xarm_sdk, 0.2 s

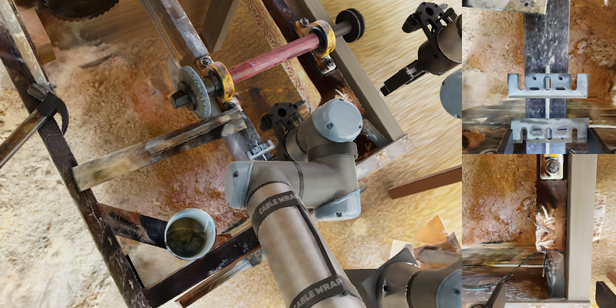R 436 -418 165, -1 1 -100, 1 -100 -1, 87. L 415 -117 15, 0 1 -100, 3 -100 -1, 72. Camera 371 275 857, 13 -35 -93, -49 -84 25
right.set_servo_cartesian([436.0, -418.3, 165.5, -179.6, 0.5, 0.4])
right.set_gripper_position(848)
left.set_servo_cartesian([414.6, -116.8, 15.3, -179.6, -0.1, 1.4])
left.set_gripper_position(702)

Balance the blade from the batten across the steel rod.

right.set_servo_cartesian([436.0, -418.2, 165.7, -179.6, 0.5, 0.4])
left.set_servo_cartesian([413.7, -116.3, 13.4, -179.5, 0.0, 1.4])
left.set_gripper_position(570)
